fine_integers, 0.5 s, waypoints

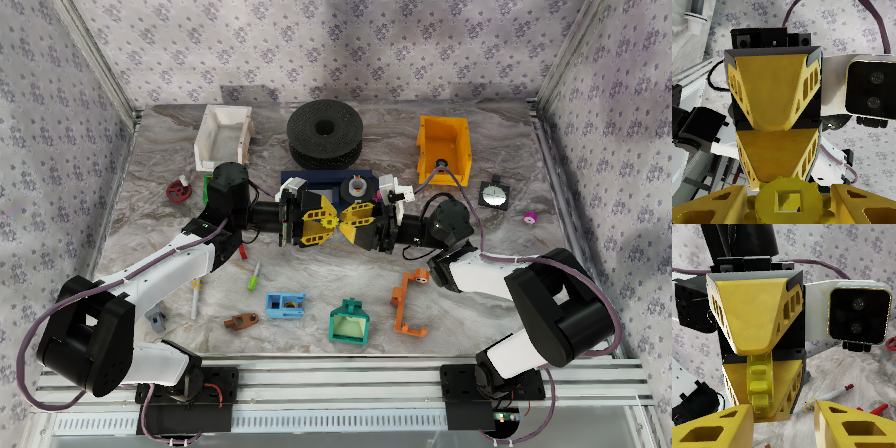R 244 -18 240, 11 99 10, 91 -6 -41, 24. L 238 14 253, -4 -99 -11, 39 -11 92, 32. Camera -161 -6 947, 49 1 -87, -1 -100 -1
24440,-1795,23981,-13484,-7730,-10126,2445,23758,1381,25349,16609,3010,-3341,3170

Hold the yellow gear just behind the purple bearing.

23360,-3969,23858,-13245,-7934,-9825,2448,23557,1457,25014,16632,3031,-3433,1998
